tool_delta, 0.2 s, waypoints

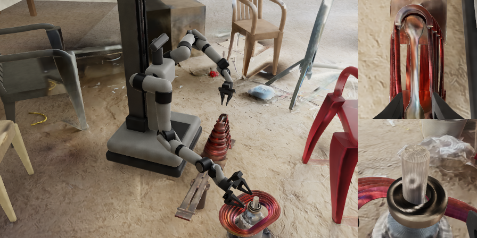R 304 1103 970, 79 30 -53, -55 -3 -84, 89. L 276 1000 1626, -21 76 -62, -95 0 32, 24. Base. Camera 1372, 0 56 83, 100 0 0

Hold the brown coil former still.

R497488465507496499501 L500500500500500500501
